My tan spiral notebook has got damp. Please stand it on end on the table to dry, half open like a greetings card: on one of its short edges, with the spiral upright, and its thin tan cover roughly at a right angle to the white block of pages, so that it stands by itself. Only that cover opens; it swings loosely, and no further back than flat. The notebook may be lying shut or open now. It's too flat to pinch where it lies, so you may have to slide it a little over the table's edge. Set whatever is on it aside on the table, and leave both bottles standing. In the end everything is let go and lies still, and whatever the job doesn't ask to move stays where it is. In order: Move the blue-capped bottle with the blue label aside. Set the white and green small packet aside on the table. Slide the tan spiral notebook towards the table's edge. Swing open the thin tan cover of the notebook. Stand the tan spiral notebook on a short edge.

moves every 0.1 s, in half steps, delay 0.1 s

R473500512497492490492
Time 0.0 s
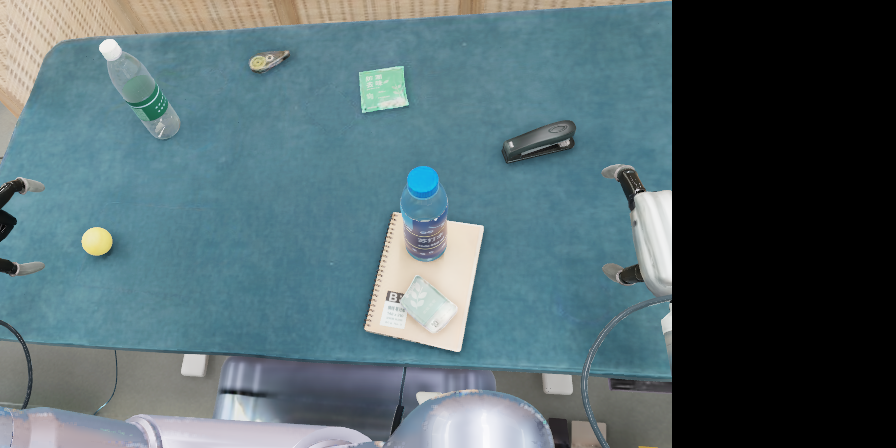C562 R556655322451572549501445583098e572592244 L369658336552577537511451586096e334591265

R446498527495484482492
R442496527495482486500
R444496527495482484494
R438498529494480480493
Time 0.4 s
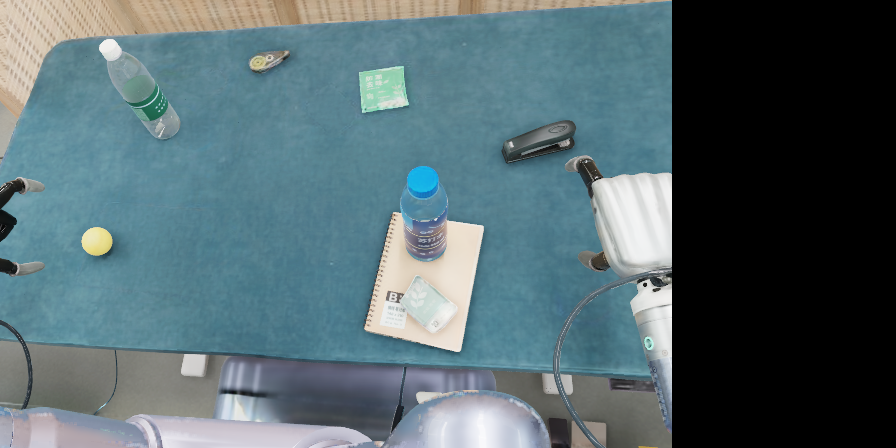C562 R547654326454579542488448584091e572590248 L369658336552577537511451586096e334591265

R442498527497482484500
R444498527497484484493
R438498529494482480493
R444494527495482484500
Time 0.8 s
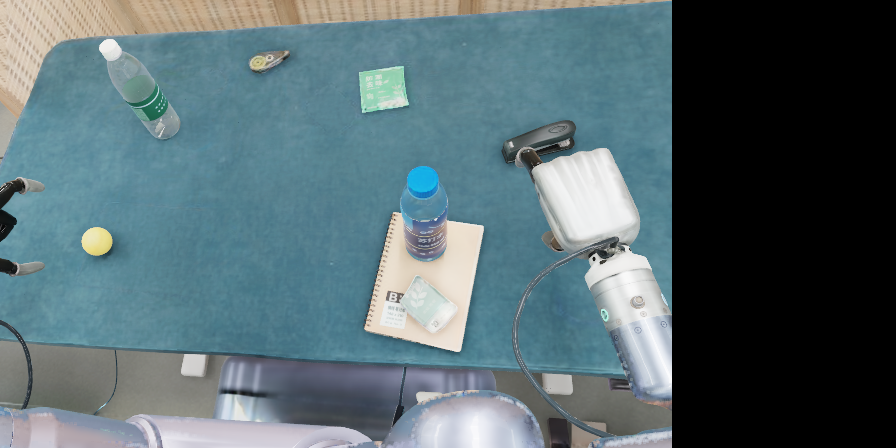C562 R535654332461586534470454583080e571587254 L369658336552577537511451586096e334591265

R446496529495484484493
R440498531494482478493
R442496527495482484500
R444496527495484484500
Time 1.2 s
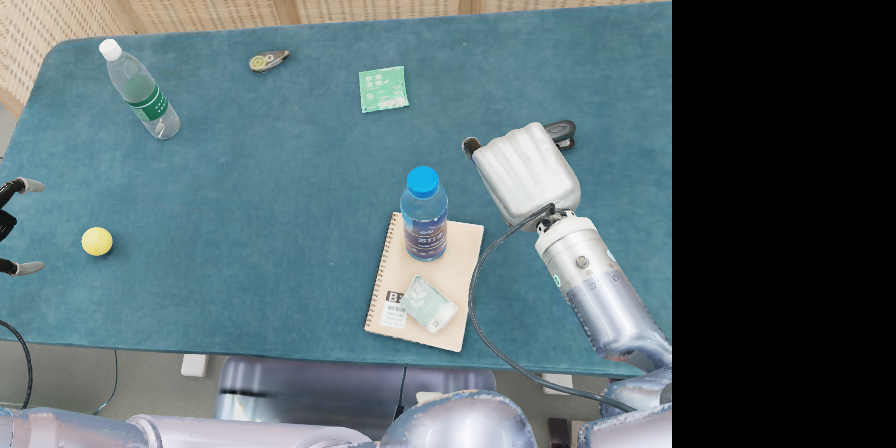C562 R523654337469591526454462580071e570582262 L369658336552577537511451586096e334591265

R446500529494484480500
R444496525495484484500
R469498515497490492500
R475498512498492494500
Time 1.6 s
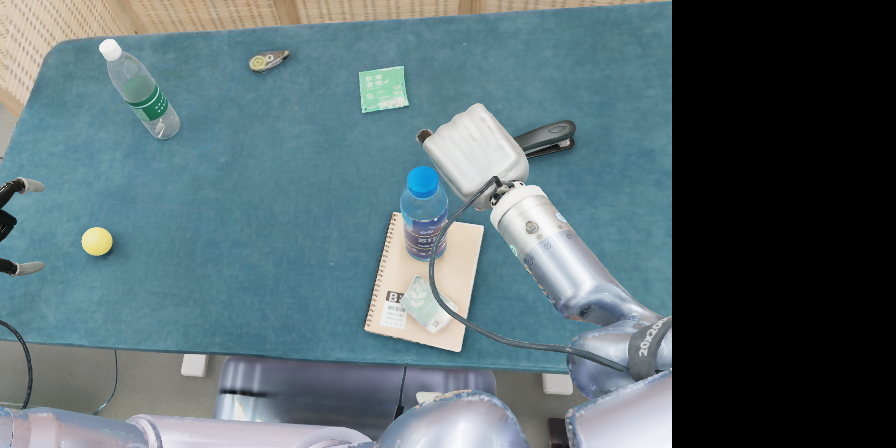C562 R513653342477595520442470576071e567578269 L369658336552577537511451586096e334591265

R475500514497492490500
R471496512497492492500
R477498510498494494500
R483500509500494494500
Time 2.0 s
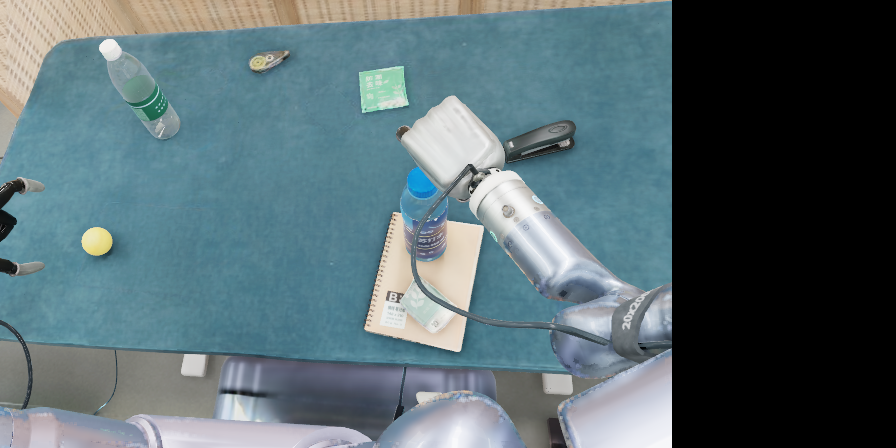C562 R508653345481597517437475573071e565576273 L369658336552577537511451586096e334591265

R485500507500496496500
R487500507500496496500
R484498505498496496500
R487498507498496496500
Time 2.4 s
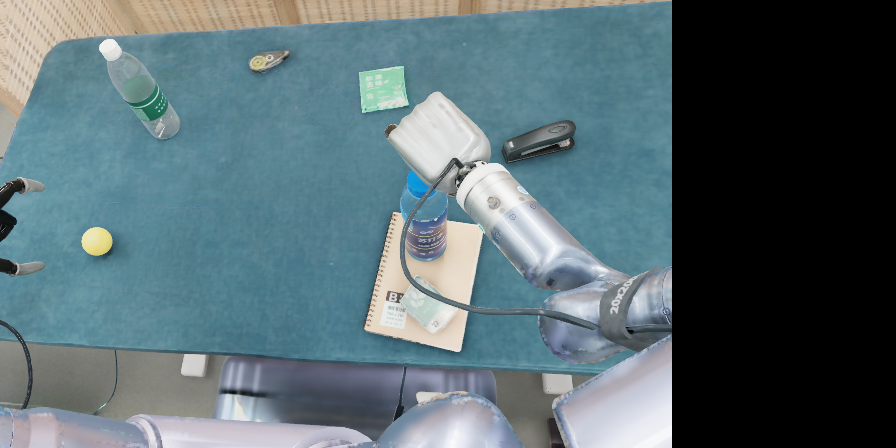C562 R506653346484597516434477572071e564576275 L369658336552577537511451586096e334591265

R490498505
R496500502
hold
hold
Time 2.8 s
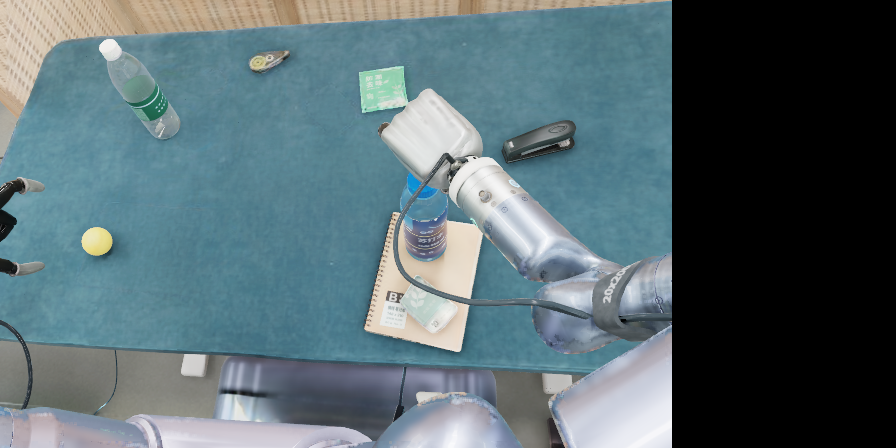C562 R504653347485598515433479571071e563575277 L369658336552577537511451586096e334591265

hold
R498530500
R498552500
R500546496
R500532498
R502532500
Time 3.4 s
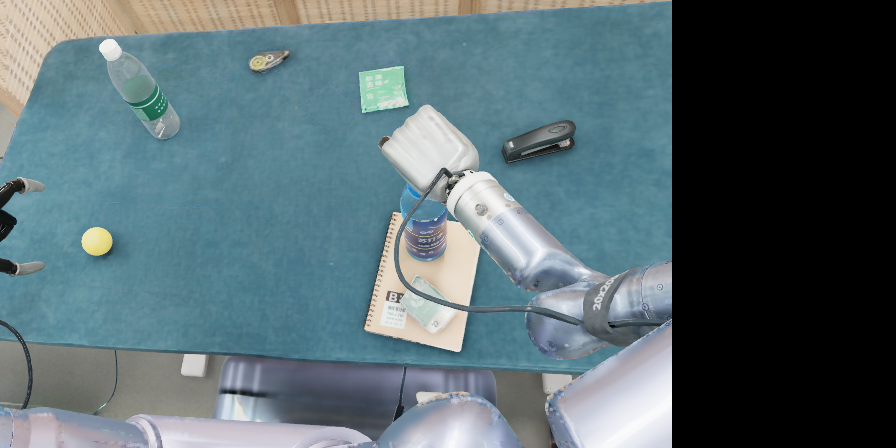C562 R504660347485598515433479571071e564582279 L369658336552577537511451586096e334591265

R502526498
R500510498500500498491
R500500500502500498491
hold
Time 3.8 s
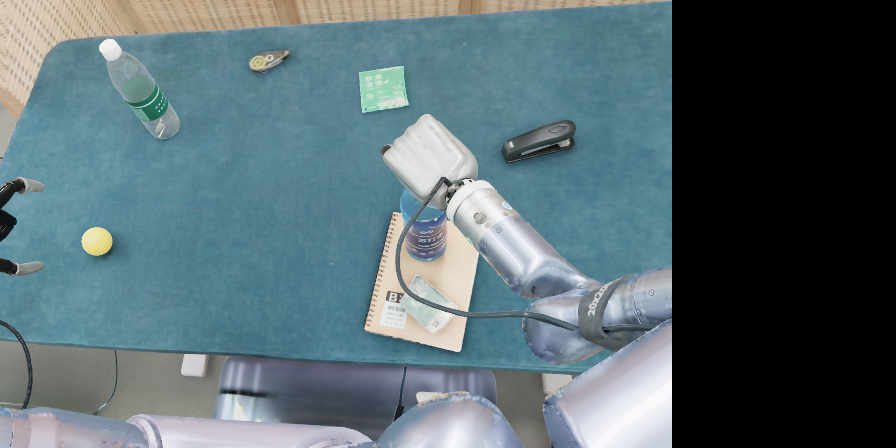C562 R504664347486598515432479571064e564586279 L369658336552577537511451586096e334591265

hold
hold
hold
R502500500500500500469
R500500500500500500469
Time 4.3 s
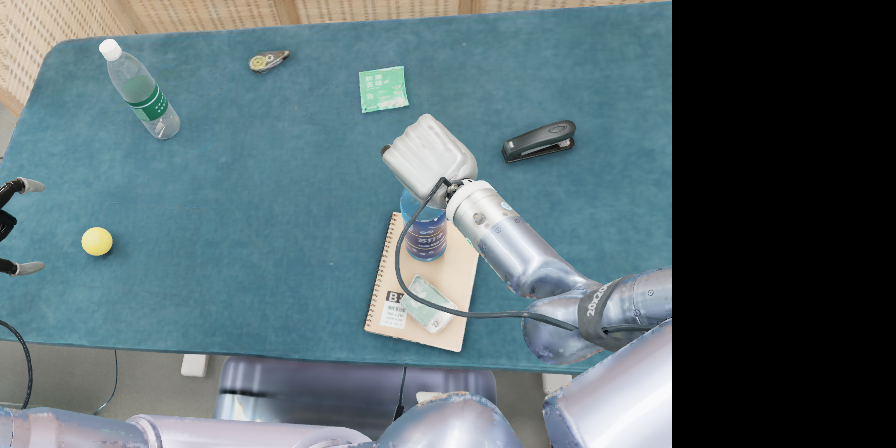C562 R504664347486598516433479571052e564586279 L369658336552577537511451586096e334591265

R500500500500500500489
R502500500500500500495
R502500500500500500495
R500500500500500500495
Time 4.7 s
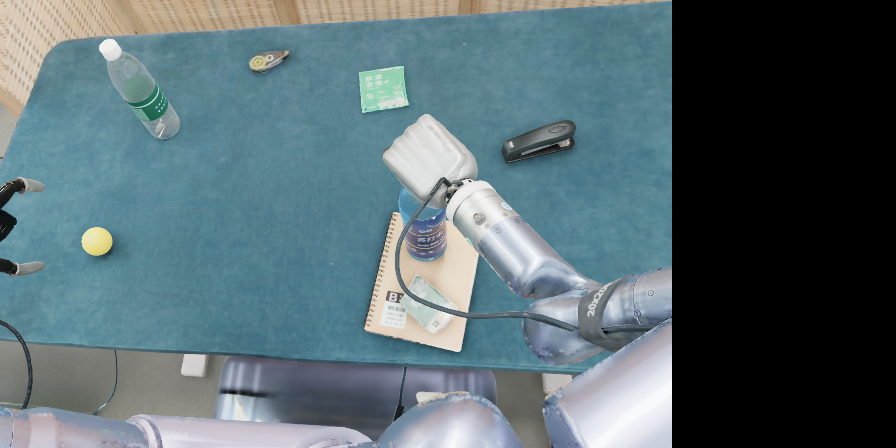C562 R504664347486598515432479571039e564586279 L369658336552577537511451586096e334591265

R500500500500500500467
hold
hold
hold
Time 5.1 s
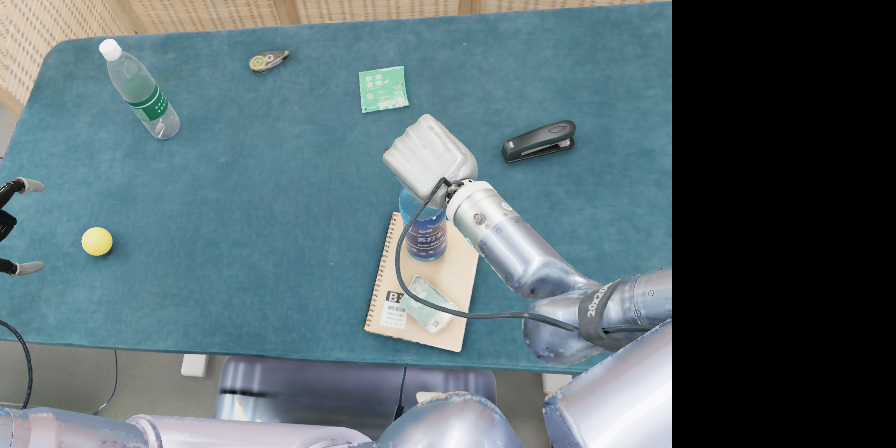C562 R504664347486598516432479571039e564585279 L369658336552577537511451586096e334591265

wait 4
R500498500
R500472500
R500444500
R498456504
R500486504
hold
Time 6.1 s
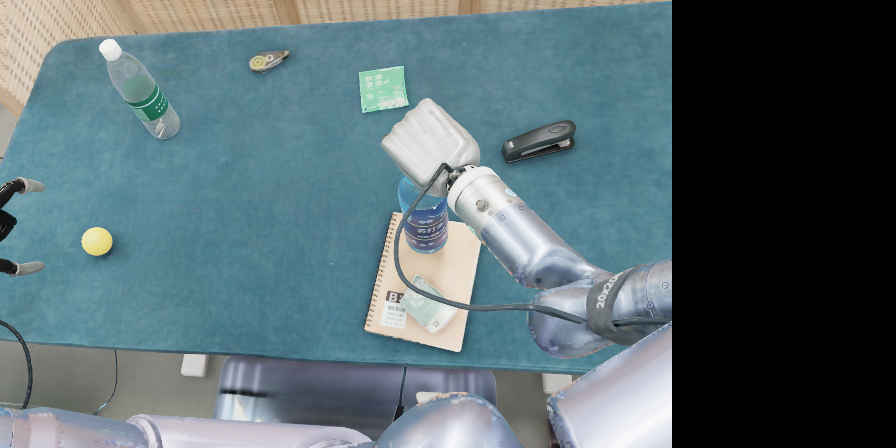C562 R504657347486598516433479571039e563579278 L369658336552577537511451586096e334591265

hold
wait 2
R480492524
R464486545
R452480554
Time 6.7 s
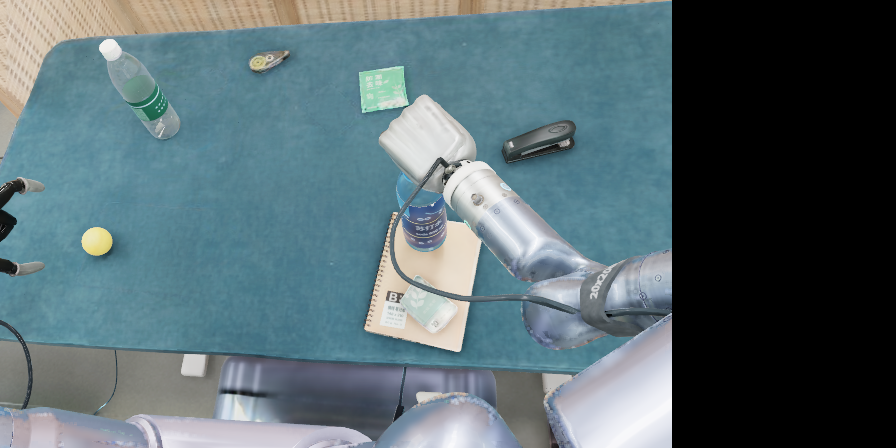C562 R502657350486598515433479571039e562579280 L369658336552577537511451586096e334591265

R454490554
R453494558
R452498556
R452502554
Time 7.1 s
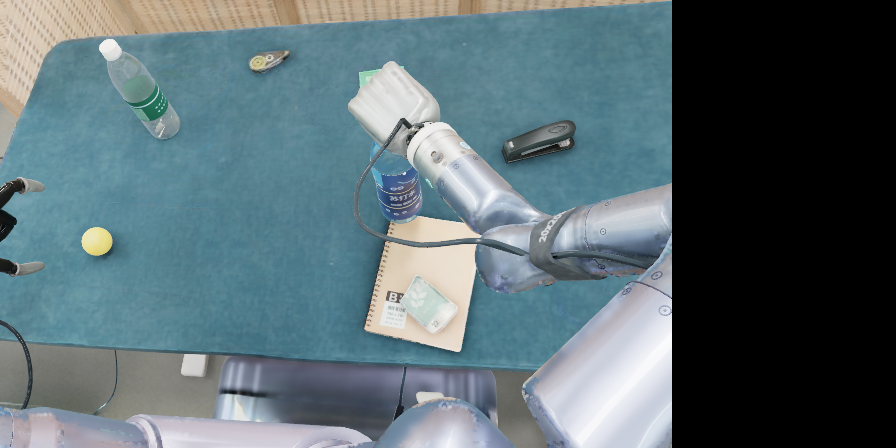C562 R493655361486598516433479571039e556579289 L369658336552577537511451586096e334591265

R452508554
R452510554
R450512552
R452514552
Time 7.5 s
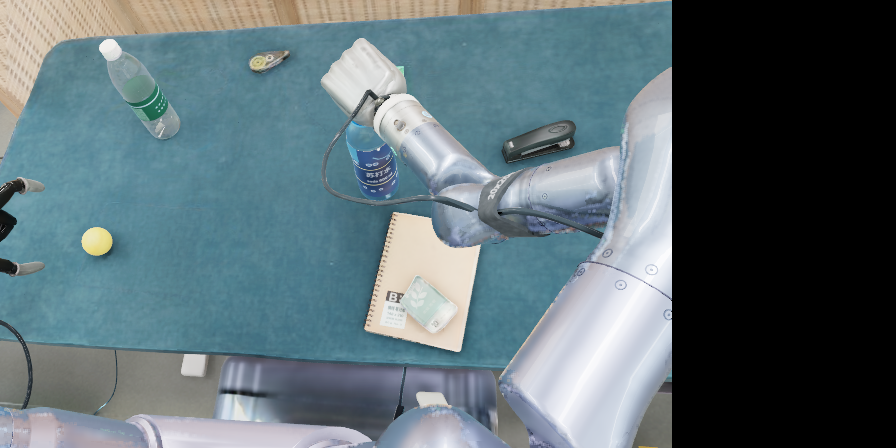C562 R485656373486598516433479571039e548583297 L369658336552577537511451586096e334591265

R452516552
R454522552
R454526548
R468520529
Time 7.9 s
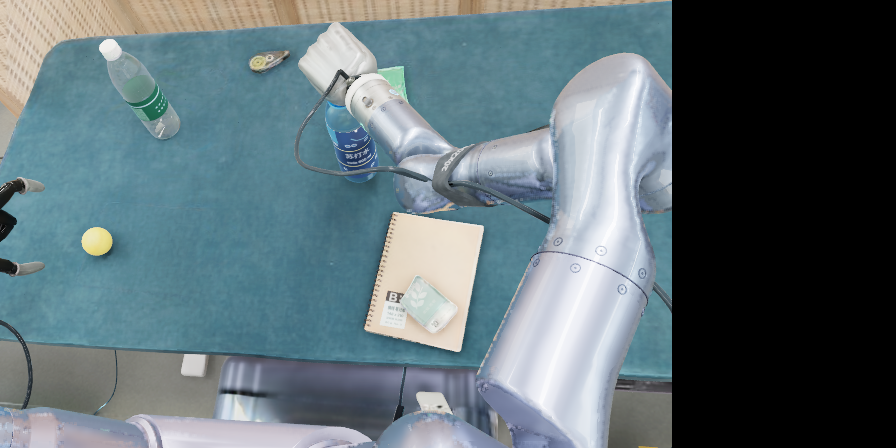C562 R476660384486598516433479571039e539588304 L369658336552577537511451586096e334591265

R483520509
R494526502
R496524498
R502518500
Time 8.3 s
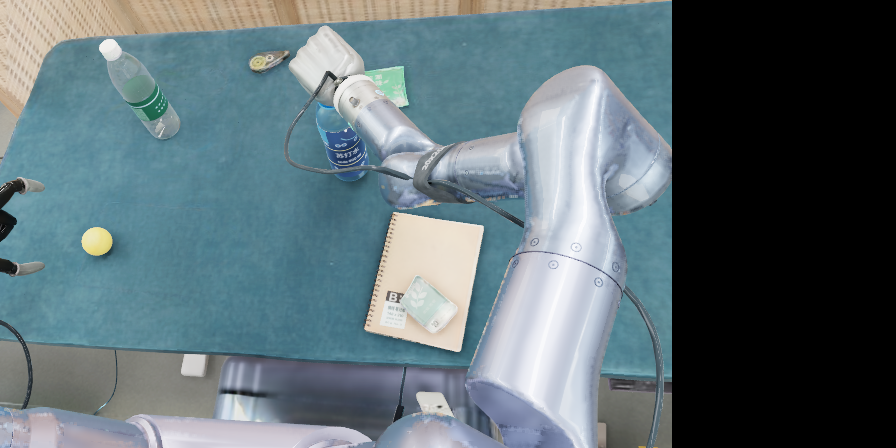C562 R473664387486598515432479571039e536592306 L369658336552577537511451586096e334591265

R502508502
R502506500
R502502500500500500514
R502500500500500500508
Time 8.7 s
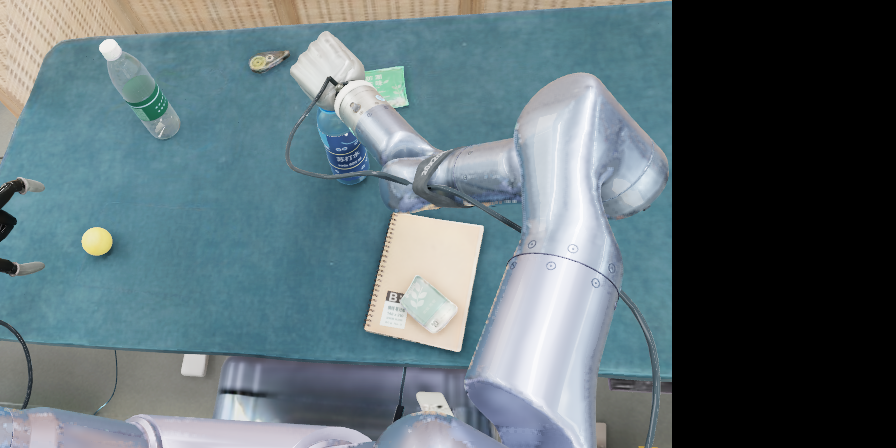C562 R473666387486598515432479571039e535594306 L369658336552577537511451586096e334591265

R502500500500500500507
hold
hold
hold
R500500500500500500513
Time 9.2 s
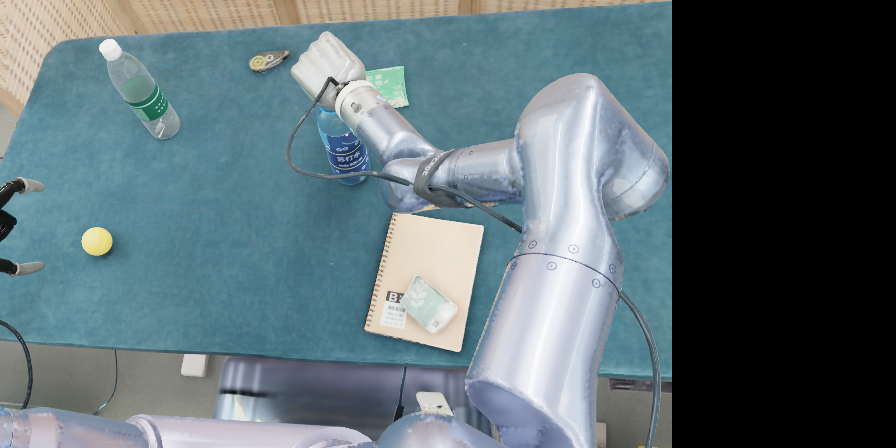C562 R473666387486598515432479571039e535594306 L369658336552577537511451586096e334591265

R500500500500500500513
R500494500500500500520
R500488500500500500516
R500462500500500500510
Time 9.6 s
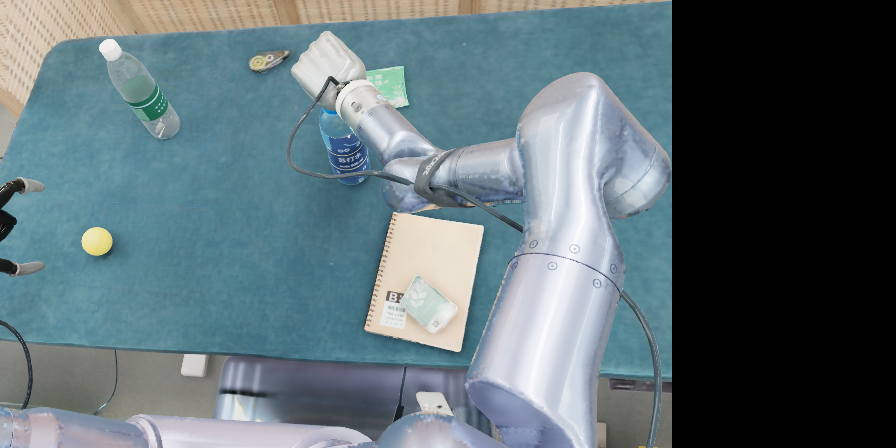C562 R473666387486598515432479571054e536593306 L369658336552577537511451586096e334591265

R498436500
R498452504
R498482504
hold
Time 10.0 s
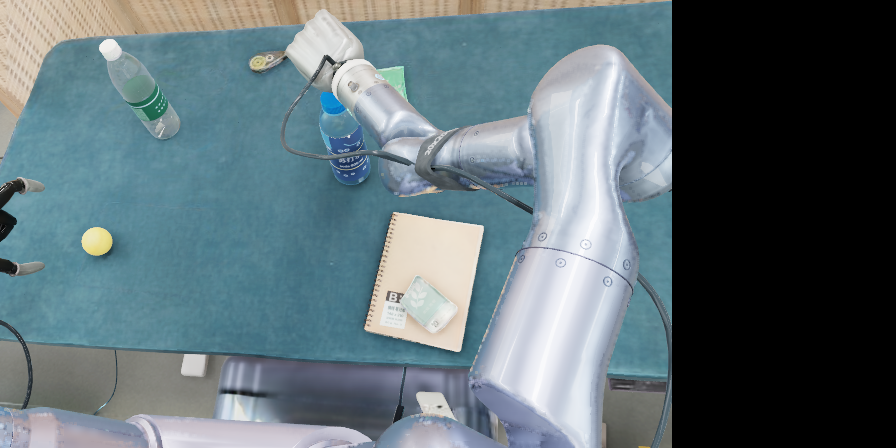C562 R473657387486598516432479571058e537586305 L369658336552577537511451586096e334591265

hold
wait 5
R510500471498500498509
R519498442498500498509
R529494433498502498506
